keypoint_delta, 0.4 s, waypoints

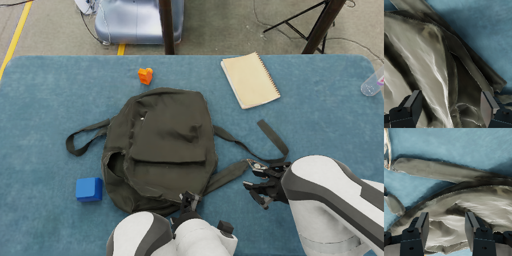R 163 699 153, -52 78 34, -65 -11 -75, 36. L -32 731 81, -23 85 47, -36 38 -85, 56. Camera 852, 0 92 39, 100 0 0

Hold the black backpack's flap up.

R500511505509503504501502499 L500503504504499500499503494
